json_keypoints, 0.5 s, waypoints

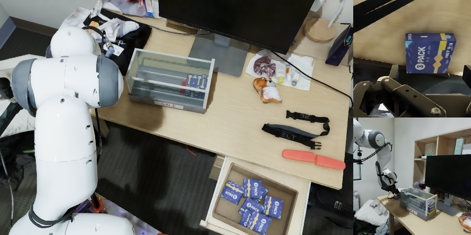R 580 398 45, 41 9 -91, -23 97 -1, 88. Camera 49 -212 1122, 39 17 -90, 40 -92 0
{"arm": {"points": [530.6, 387.1, 153.4, 592.6, 345.7, 45.1, 567.5, 450.3, 44.1]}}

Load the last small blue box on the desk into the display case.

{"arm": {"points": [537.8, 387.8, 129.2, 600.5, 347.4, 20.9, 574.9, 451.5, 20.3]}}
